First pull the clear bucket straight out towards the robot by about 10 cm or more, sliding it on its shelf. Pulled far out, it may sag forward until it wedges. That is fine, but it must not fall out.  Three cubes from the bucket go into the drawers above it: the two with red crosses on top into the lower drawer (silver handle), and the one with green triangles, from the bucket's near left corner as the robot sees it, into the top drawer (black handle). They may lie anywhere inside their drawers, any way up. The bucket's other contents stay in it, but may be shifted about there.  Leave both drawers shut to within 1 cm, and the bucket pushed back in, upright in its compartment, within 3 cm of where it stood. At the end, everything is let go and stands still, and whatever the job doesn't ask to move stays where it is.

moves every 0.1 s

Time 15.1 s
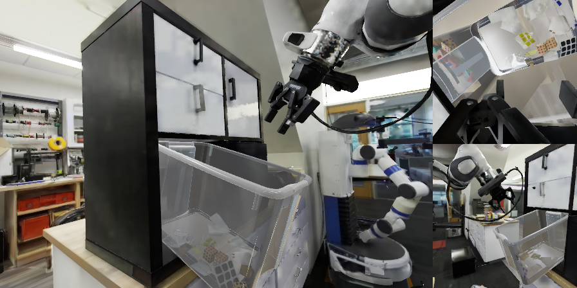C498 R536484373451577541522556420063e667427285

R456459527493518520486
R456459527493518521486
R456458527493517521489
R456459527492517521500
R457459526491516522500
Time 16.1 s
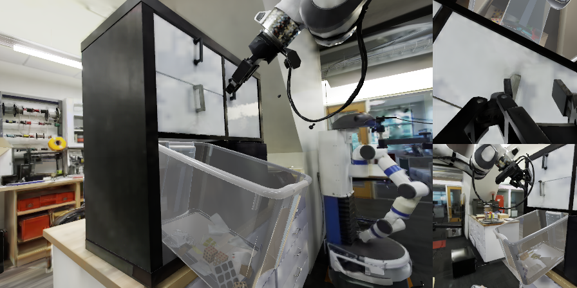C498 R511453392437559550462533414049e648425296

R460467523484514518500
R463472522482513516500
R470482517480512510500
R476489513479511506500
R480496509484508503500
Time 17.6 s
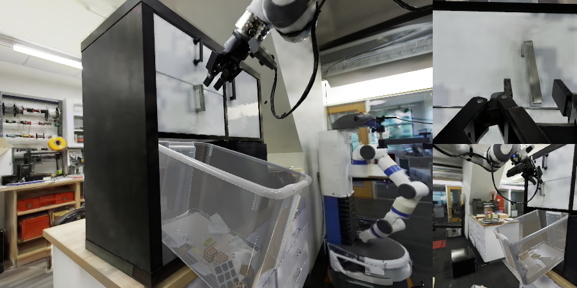C498 R497447402438564546441501419049e635427310

R497501498
R497501498
R498501499
hold
hold
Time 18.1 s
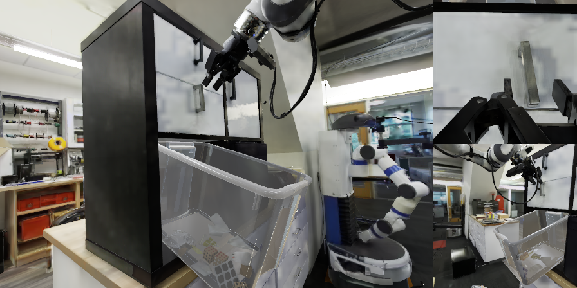C498 R496447401438564545441500419049e635427311

hold
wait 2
R494507502
R487513504
R481519508
R476522512
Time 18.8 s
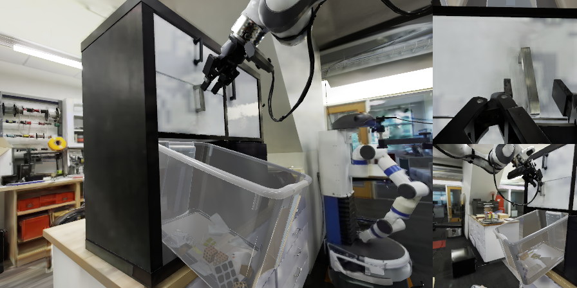C498 R494451402439566545441501419049e633428313

R476519513
R476515513
R481507508
R485501503501499503500
R489497499501499503460
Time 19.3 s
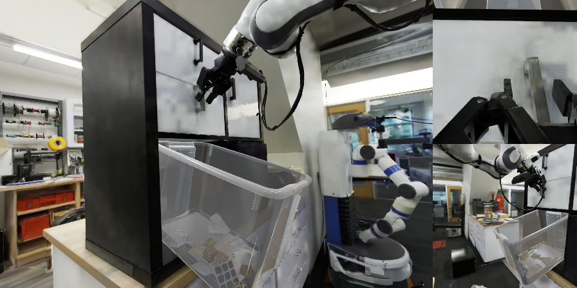C498 R490457407440566545440500420047e629430318

R492496497501499503460
R493496497501499502460
R494498497501499502465
R495498498501499502474
R497499500501500502483
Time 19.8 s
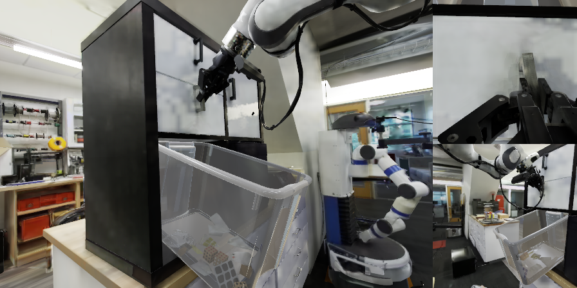C498 R489456406439566545441501419016e629430319

R497499501501500502485
R497499501501500502485
R497499501500500502485
R497499501
R497499501
R497499501
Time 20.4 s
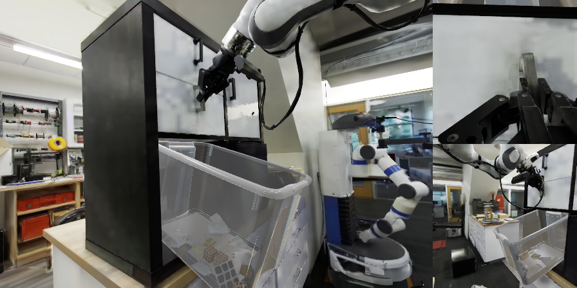C498 R489456406439566545441501419016e629430318

R497499501
R505499495
R512499490
R525500481
R537500472
R540500470
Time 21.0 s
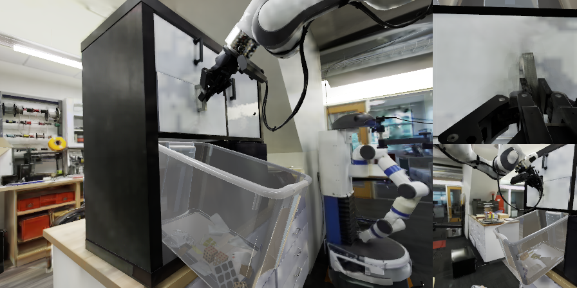C498 R491456404438564545442501419016e631429315

R547500464
R551500462
R549500463
R548500463
R544500466
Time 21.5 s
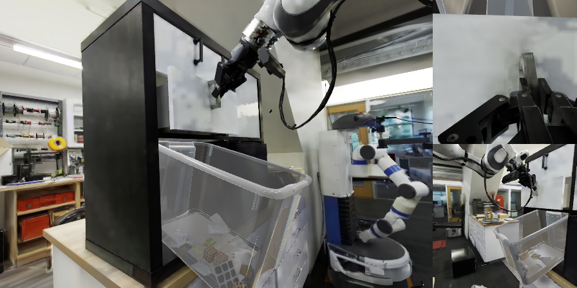C498 R502456396438564545442501419016e640426304

R539500469
R535500472
R528500477
R524499480
R521499482
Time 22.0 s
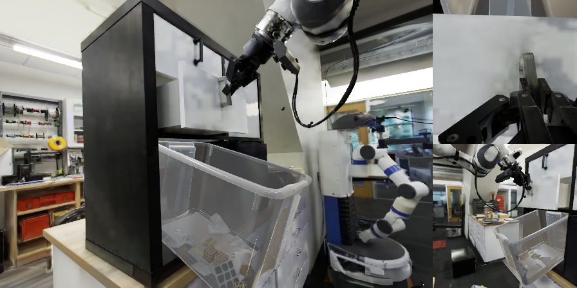C498 R510456391439564546441502419016e646425297

R520499482
R520499483
R520499482
R520499482
R518499484
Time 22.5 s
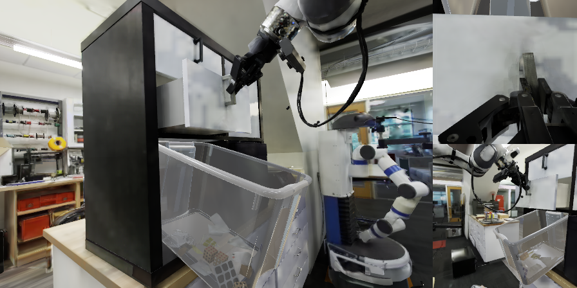C498 R513456389439564546441502419016e648425294

R515499486
R513499487
R512499488
R511499489
R511499489
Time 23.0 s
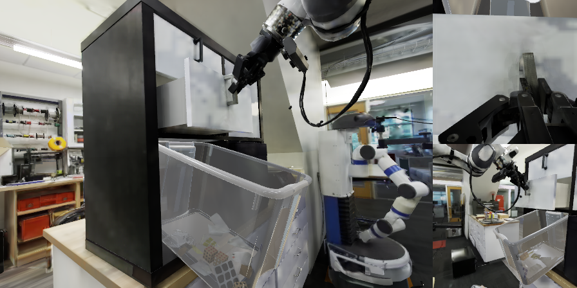C498 R514456388439564546441502419016e649425293

R510499490
R507499491
R504499494
R500499496
R498499498
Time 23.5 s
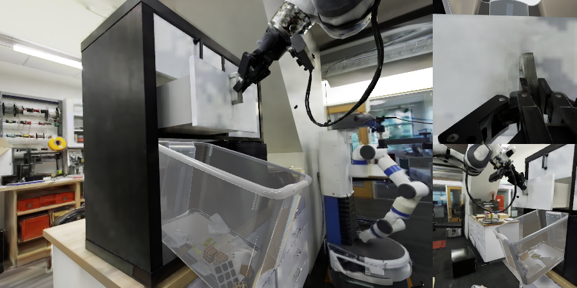C498 R517456385438564546441501419016e652425289

R496499499
R496499499
R496499499
R496499499
R496499499
R496499499
R496499499
R496499499
R496499500
R496499500
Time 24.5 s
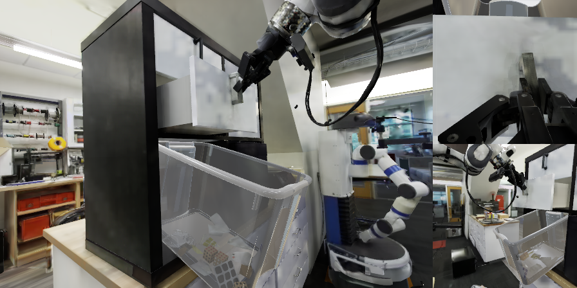C498 R517456385438565545441500419016e652425290

R496499500
R496499500
R496499500
R496499500500500501525
R496499500500500501525
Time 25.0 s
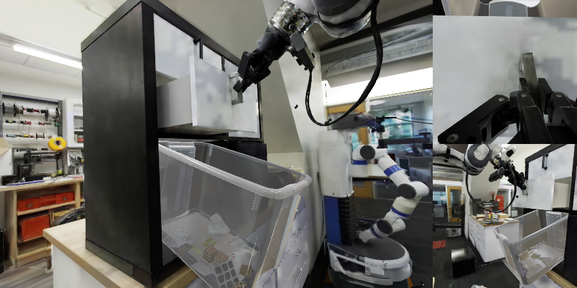C498 R517455385438565545441499419021e652425290

R496499500501500501524
R500502503503499499515
R503505506503499498507
R505507509503500498500
R505507509503500498500
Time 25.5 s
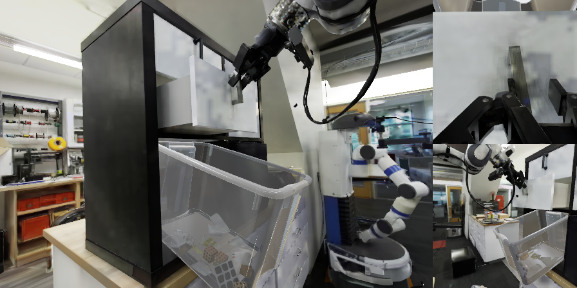C498 R515454383437564543441497419041e652425290

R505507509503500498500
R506506508503500498500
R506503507503500498500
R506501505
R504499502
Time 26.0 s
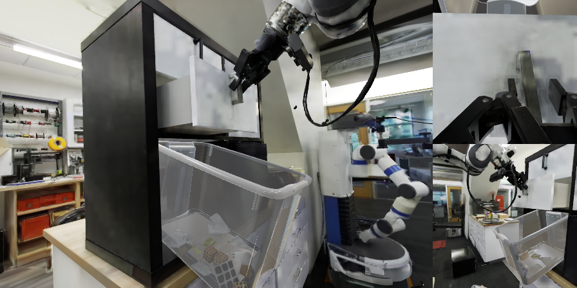C498 R516456385438565545441500419041e652425290

R513499492
R523499483
R525500481496504503500
R524500482492507506500
R520505484486511509500
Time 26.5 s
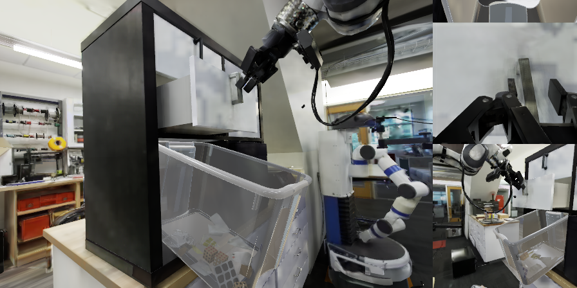C498 R521456382438564546439498421041e655426286

R516510487481514509500
R514516489478516508500
R513521490476516506500
R513525489474516504500
R513528487474516503500
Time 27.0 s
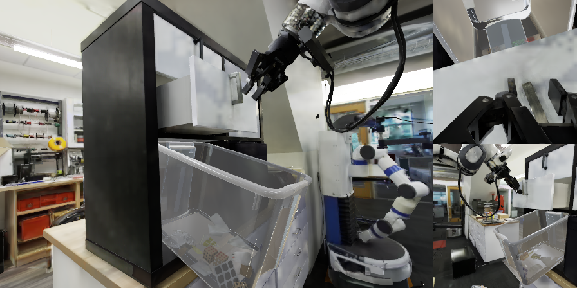C498 R524462381440568542428477434041e657426284

R513530486474517502540
R512532486474517501540
R511535486474517500536
R510536486474517499527
R508538488474518498519
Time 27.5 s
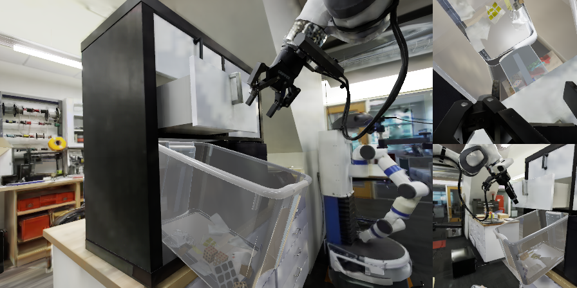C498 R529475378448579531417460461075e656426284

R506539489475518498510
R504540491475518498500
R503541491475519498500
R502540493476520498500
R500538494476520498500
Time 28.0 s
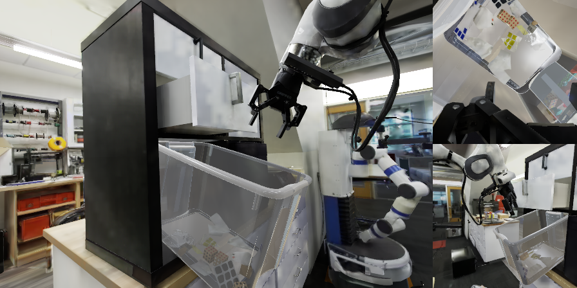C498 R532491378456587521410457492081e651426288

R498537495477521498500
R496537496478522498500
R493537498479523498500
R491538499479523498500
R487539503482521497500
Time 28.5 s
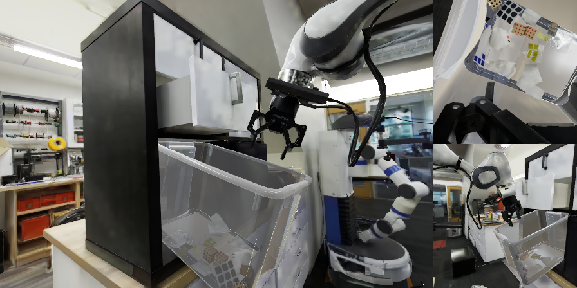C498 R533506379463592512411461525081e646425295

R482540507485518497500
R479537510488516497500
R474536513493510498500
R470535515497504499500
R467535516500500499500
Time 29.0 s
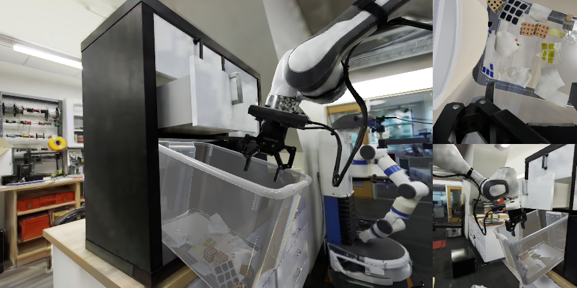C498 R528520383467594509414466539081e639426305

R472525512
R472527508497502501500
R472530505496504502500
R471536503495505503500
R476529501495505503500
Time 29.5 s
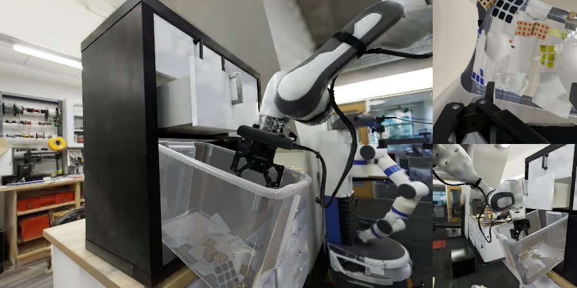C498 R520533387466594509414466539081e632429318

R475530499491510504500
R474529497488515505500
R472528495484519506500
R471528493482521507500
R470527493480522507500
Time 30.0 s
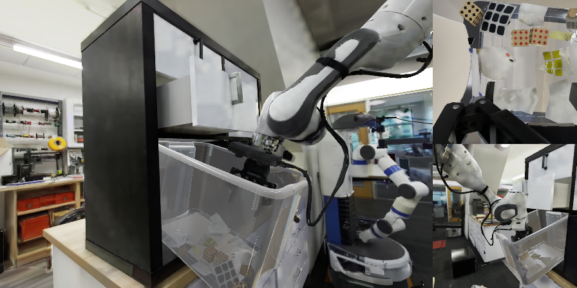C498 R515545387462592503425467557081e626433327

R470527493479522507500
R469527493480518506500
R470525494481514505500
R471522494483510504500
R476516495487508504500
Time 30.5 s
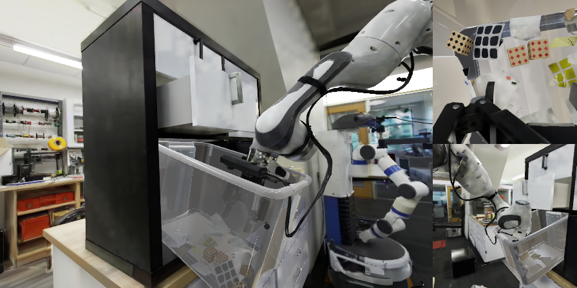C498 R509554386456590492437476574081e622439335

R479512495489504503500
R482509495491502502500
R483508496493501502500
R485507495493500502500
R486507494493499501500
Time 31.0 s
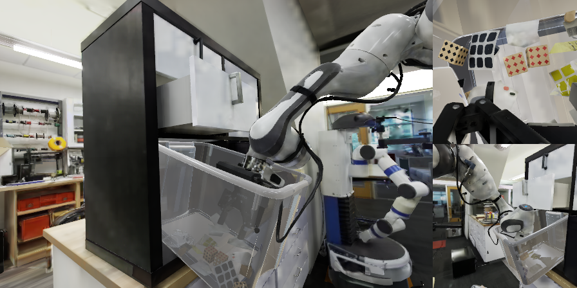C498 R505559386455588489439478576081e619443340

R486507494493498501500
R487507494493498501500
R489505493494498501500
R491503493494499501500
R492501492494499501500
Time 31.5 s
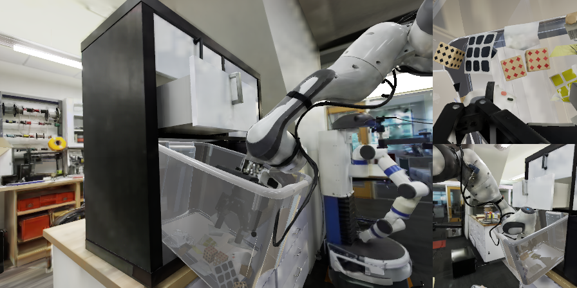C498 R503561386454588487438479576081e618445342

R493499493495499500500
R494498493495499500500
R494498492495499500500
R495499493495500500500
R496500495497500500500
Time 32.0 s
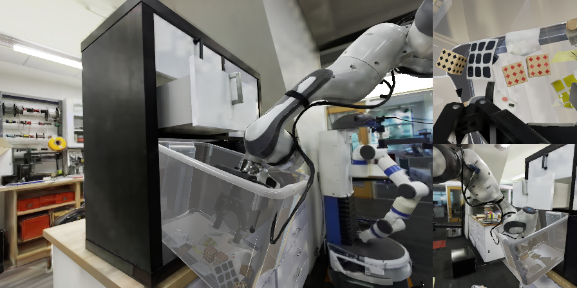C498 R502561385454587484438481576081e618445343

R498501498
hold
hold
hold
hold
hold
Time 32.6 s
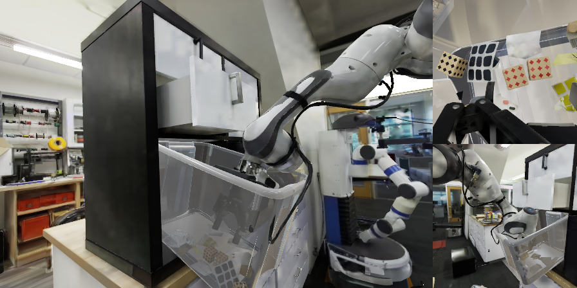C498 R501561385454587482438483576081e617446343

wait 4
R497505501500498500500
R493510500499495501500
R490515499499493500500
R489518500500492500500
R490517501501492500500
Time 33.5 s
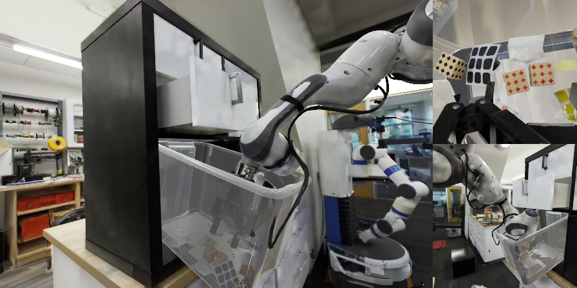C498 R499564384454586479433483573081e615449345

R491515501502491499500
R494512502503491498500
R495509503504491498500
R497508503504491498500
R498507503504491497500
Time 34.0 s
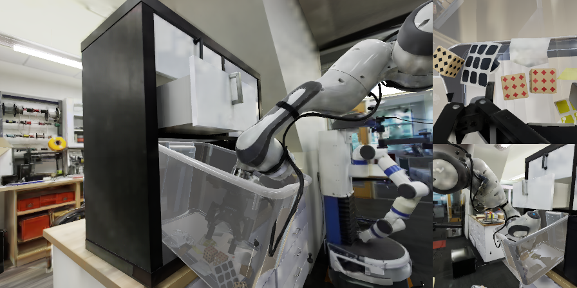C498 R497567383457587477426481565081e613452347

R497510502504491497500
R496513501504492497500
R494517500503494498500
R493519499502496498500
R495515500502498499500
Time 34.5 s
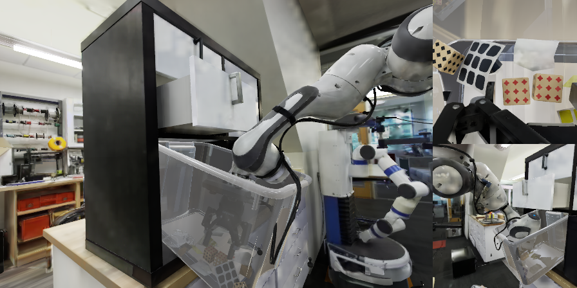C498 R495571382461589476422481559081e610454348

R497510502
R498506504
R499503506
R499503506502499500460
R499503504502500500460
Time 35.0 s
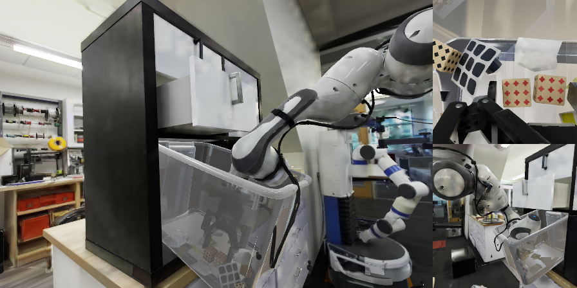C498 R495572382461589476421481558072e609456348

R499503503501500500460
R499502502501500500460
R499501501500501500460
R499501501500501500460
R499501501500501500460
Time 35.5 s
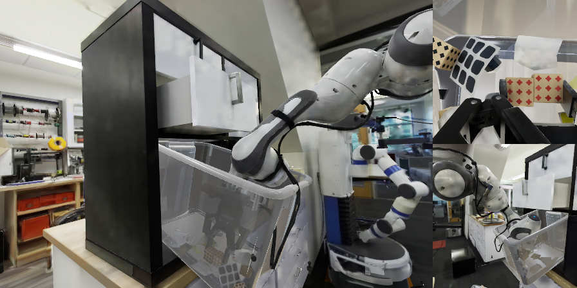C498 R495573383462589477420481557058e609456348

hold
hold
hold
hold
R502494502
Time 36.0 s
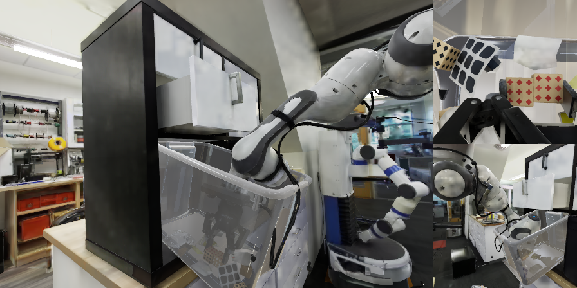C498 R495573383462589477421481558058e609456348

R505487504
R506484504499503501490
R509483502497505501490
R510483499496507501490
R510483495495508502490
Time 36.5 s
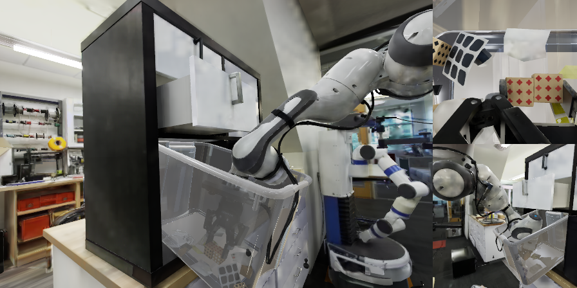C498 R495571387459589479424480562058e610456349

R510481492494509502490
R512480489494509502490
R518476489495510501490
R522471490496511501490
R528465490500511499490
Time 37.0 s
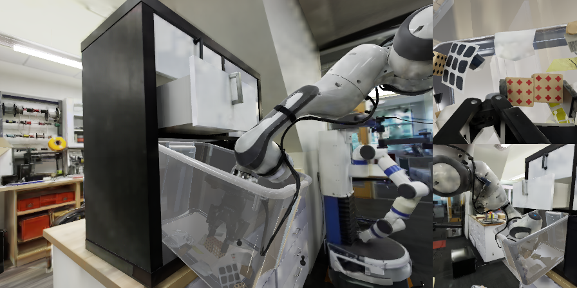C498 R496567388454587481434481572058e612453347

R533461489503511498490
R529468487503507498490
R526477486502504498490
R521486488
R517492490
